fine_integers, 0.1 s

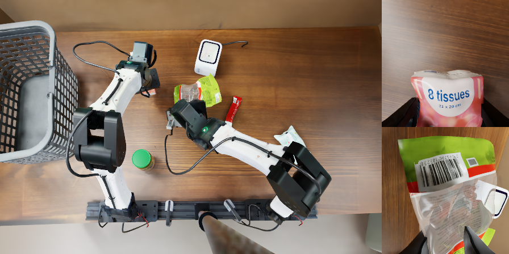R 355 14 112, 74 2 -67, 67 14 73, 31. L 460 198 71, 35 5 -94, 23 -97 3, 50. Camera 26 33 893, 30 0 -95, -1 -100 0
35452,1431,11199,15878,18417,7225,3078,46018,19809,7141,-30599,-3721,-5603,4995

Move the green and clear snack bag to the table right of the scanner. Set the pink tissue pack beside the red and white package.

34596,-3358,10251,16474,18542,6190,640,46091,18059,7453,-30743,-3153,-5446,3237
